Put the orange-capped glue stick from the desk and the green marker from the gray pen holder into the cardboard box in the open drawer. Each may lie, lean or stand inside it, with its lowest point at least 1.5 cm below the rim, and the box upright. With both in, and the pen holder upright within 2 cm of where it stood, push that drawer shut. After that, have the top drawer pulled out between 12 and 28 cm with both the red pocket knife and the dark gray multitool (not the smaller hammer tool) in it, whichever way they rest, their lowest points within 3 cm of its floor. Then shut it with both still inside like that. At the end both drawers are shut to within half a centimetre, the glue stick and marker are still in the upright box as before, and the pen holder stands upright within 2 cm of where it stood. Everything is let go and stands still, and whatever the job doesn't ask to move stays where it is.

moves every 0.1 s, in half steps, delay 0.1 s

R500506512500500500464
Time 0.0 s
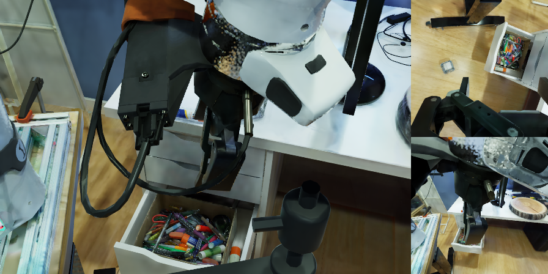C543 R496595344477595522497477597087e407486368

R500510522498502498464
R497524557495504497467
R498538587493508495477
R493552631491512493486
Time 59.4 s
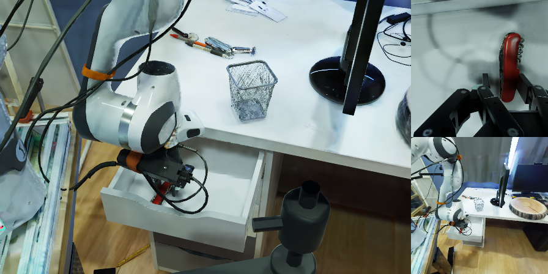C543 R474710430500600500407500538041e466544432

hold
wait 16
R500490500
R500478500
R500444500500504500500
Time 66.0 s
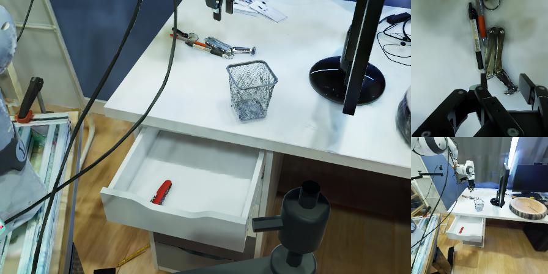C543 R509651533500600499566501575046e450537441

R477592520
R485604523502506498500
R498592523504506497500
R508576523506506497500
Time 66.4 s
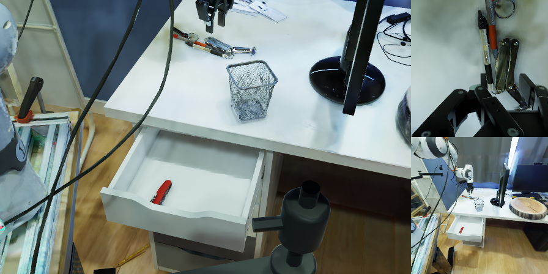C543 R504662533498600497566503575046e449541443

R514558524506506497500
R514548526506504497500
R516540526506504497500
R516534524506504497500
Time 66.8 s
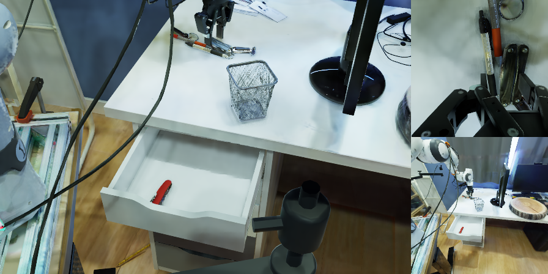C543 R503670533498600497566504575046e450547444

R514528524506504497500
R514524522506504497500
R514520522508504497491
R513520520508504497491
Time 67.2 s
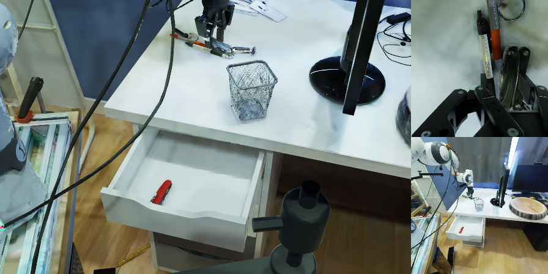C543 R504672533498600497566504575045e450549445

R513518518506504497493
R513516518506504497500
R513516516506504497500
R513516516506504497500
R511516516506504497500
R511516516506504497500
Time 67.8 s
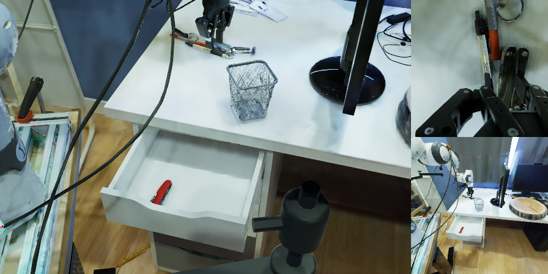C543 R504673534498600498566503575036e450550445

R510516515
R508514509
R505514503
R500514502
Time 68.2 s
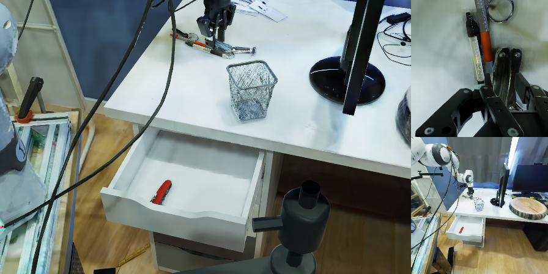C543 R505673536500600500567500574036e450551445

R500514498
R498514498
R497514496
R497514496
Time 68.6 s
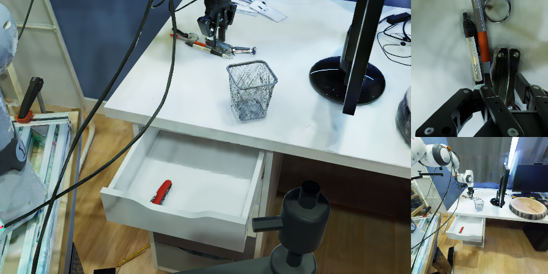C543 R506673536500600500568500574036e450552445

R497514496
R497514496
R497514494
R495514495
R495506495498500500507
R495500495498500500507
R495502495498500500505
R498494498
R498494500
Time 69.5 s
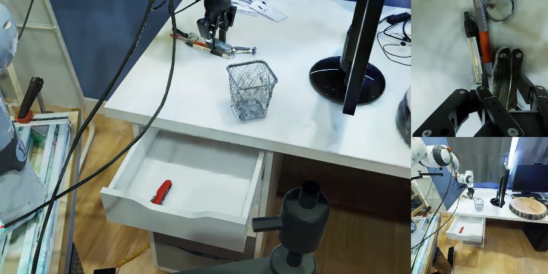C543 R505675536500600500568500573043e450552445

R498498500
R498500500
R498502500
hold
hold
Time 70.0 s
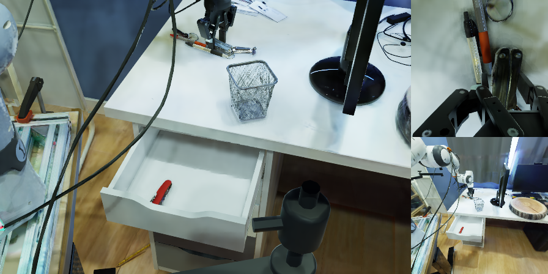C543 R506675536500600500568500573043e450553445

hold
hold
hold
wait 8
R498500498500500500460
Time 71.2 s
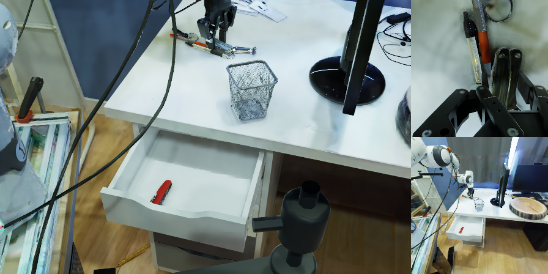C543 R506675536500600500568500573043e451553446

R498500498500500500460
R497502496500500502460
R500500498500500500468
R500500498500500500468
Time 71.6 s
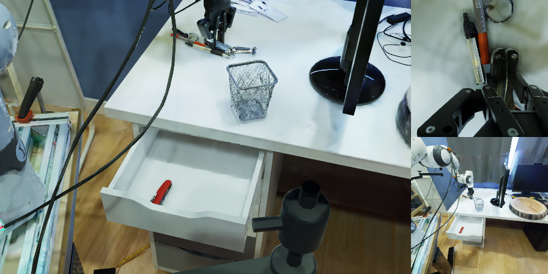C543 R505675536500600500568500573032e450552445

R500500498500500500468
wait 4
R500488498
R500476498
R499442492500498500490
R495410485500494500490
R483394448500478500490
R471384411500462500490
R453400364500442500490
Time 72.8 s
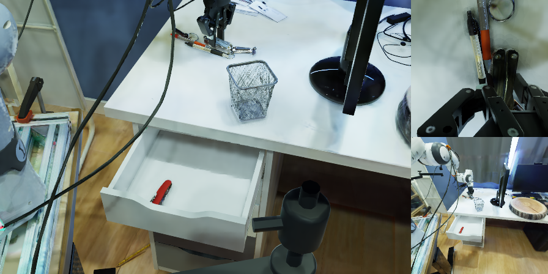C543 R505671534501600499565500576032e450547444

R439420326500430500490
R429436299500418500490
R420444284498414500490
R417450276498410500490
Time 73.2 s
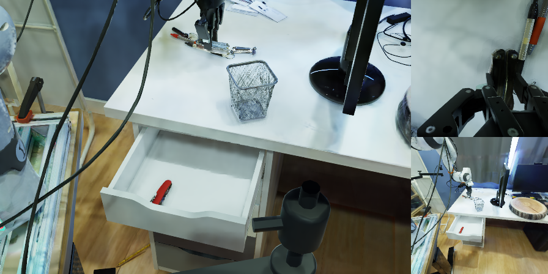C543 R498665513502600499531501595032e449527435

R418446280500406500490
R423442288502406500490
R430440293504404497490
R435440298504406497490
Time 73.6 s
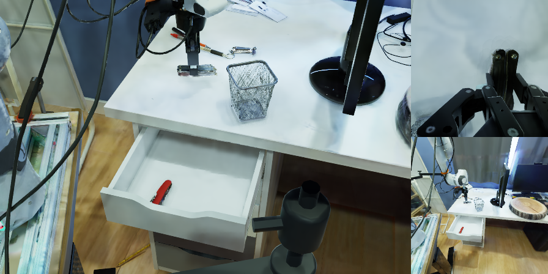C543 R489665488502600498491502600032e448513424

R437440302505406495490
R440446303505408495490
R444452305505408495490
R461470308503410495490
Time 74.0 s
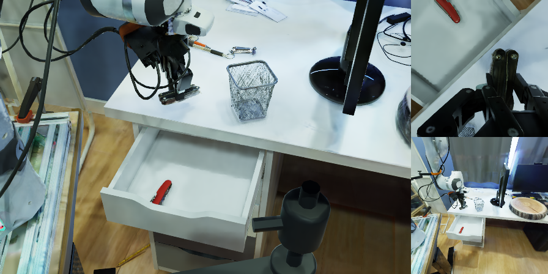C543 R479664460502600499447502585032e447503411

R475488312504412497490
R513524332502420498490
R543556351502428500490
R576590396500444502490
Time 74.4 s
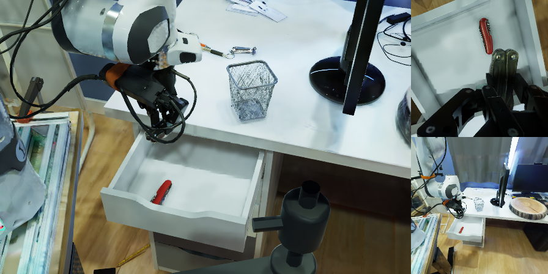C543 R475667430501600500414501552032e452502403

R598622431499456506490
R602648469500468502490
R602664491502476500490
R576656506503484495490
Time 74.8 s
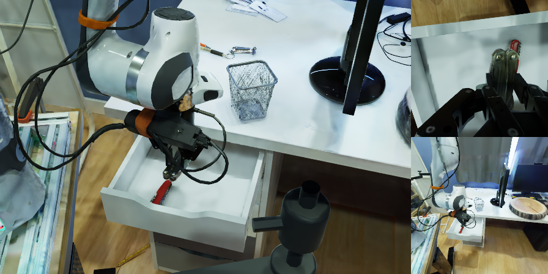C543 R484685421497600498407498537032e466516407

R555642511503488493490
R542608509503492491490
R540578508503494491490
R542550507503496491490
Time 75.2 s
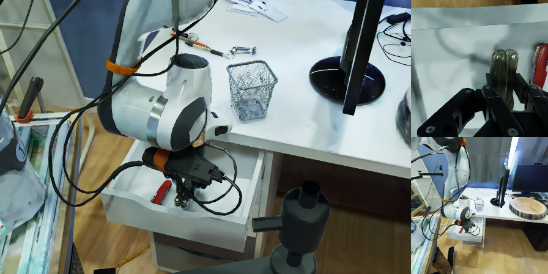C543 R486703421496600499406497533032e475535414

R543532505503498491490
R543512501503500491490
R540498499501500492490
R538492500501500492517
